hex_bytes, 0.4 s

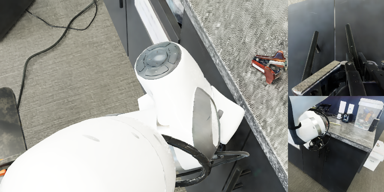R 151 806 382, 38 92 6, -14 -1 99, 14. Camera 629, 0 85 52, 100 0 0

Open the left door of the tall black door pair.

9EC7F873A8CD802A04FFF
